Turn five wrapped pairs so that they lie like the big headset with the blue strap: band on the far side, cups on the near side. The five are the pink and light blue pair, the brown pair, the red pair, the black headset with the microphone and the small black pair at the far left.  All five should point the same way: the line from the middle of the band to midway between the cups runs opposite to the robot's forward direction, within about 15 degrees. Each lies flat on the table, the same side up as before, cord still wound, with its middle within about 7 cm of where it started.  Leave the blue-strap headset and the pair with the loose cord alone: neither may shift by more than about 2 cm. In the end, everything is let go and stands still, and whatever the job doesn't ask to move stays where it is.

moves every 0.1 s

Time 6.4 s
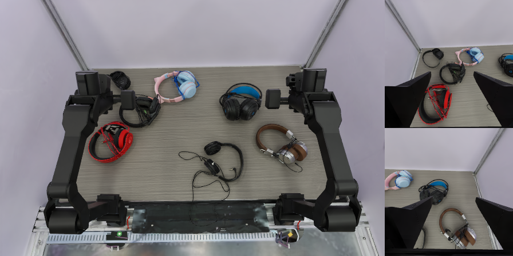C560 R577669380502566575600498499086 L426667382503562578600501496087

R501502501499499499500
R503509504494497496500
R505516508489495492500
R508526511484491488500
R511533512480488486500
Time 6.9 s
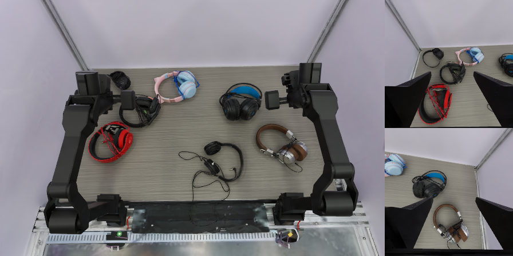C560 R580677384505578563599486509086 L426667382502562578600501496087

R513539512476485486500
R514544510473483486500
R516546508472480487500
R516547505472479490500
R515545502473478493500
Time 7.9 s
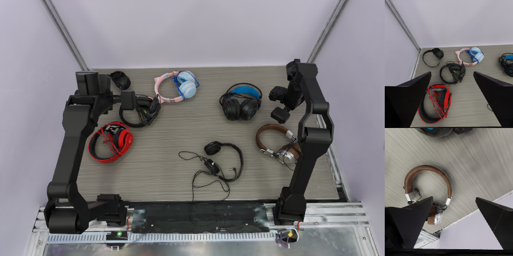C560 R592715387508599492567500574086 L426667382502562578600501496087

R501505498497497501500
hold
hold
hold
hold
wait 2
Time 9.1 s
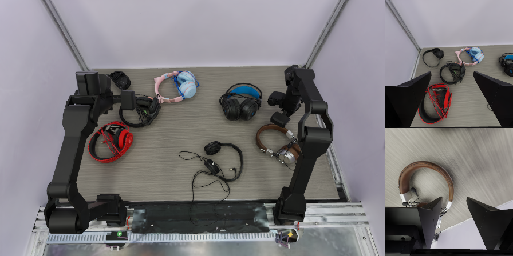C560 R592721385508599491565502576047 L426667382502562578600501496087

R500513498
R500514498
R501514499
R501514499
R501514499
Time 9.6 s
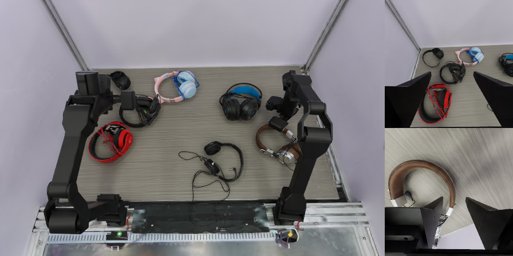C560 R592728385508599491564501576045 L426667382502562578600501496087

R501509499
R501508499
R501509499
R501509499
R501508500
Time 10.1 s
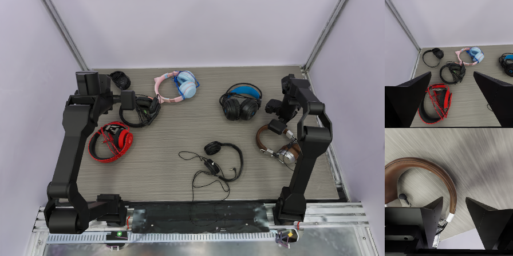C560 R592732384508599491564501576045 L426667382502562578600501496087

R501507500
R501508499
R501506499
R501506499
R501506499
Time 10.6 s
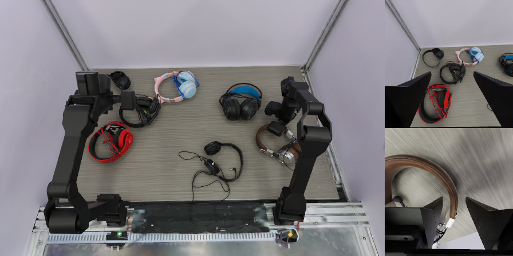C560 R593736384508599491564501576045 L426667382502562578600501496087

R501505499
R500504499
R500503500
R501502500499500500460
R501501500499500500460
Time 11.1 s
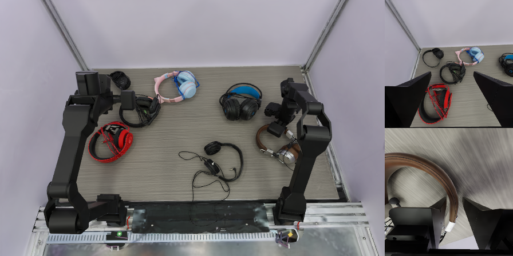C560 R593737384508599491564502577022 L426667382502562578600501496087

R499500500500500500469
R499500500500500500487
R500501499500500500488
R501500500500500500488
R500500500500500500488
R499497499
R500494499
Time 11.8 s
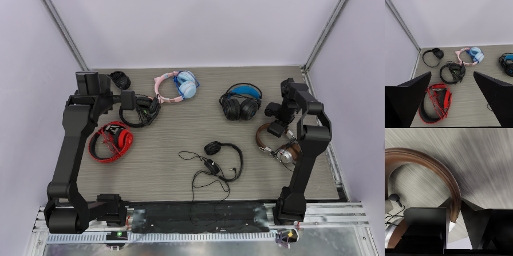C560 R593737384508599491564502577012 L426667382502562578600501496087

R500489500
R500485501
R500490501
R500496500
hold
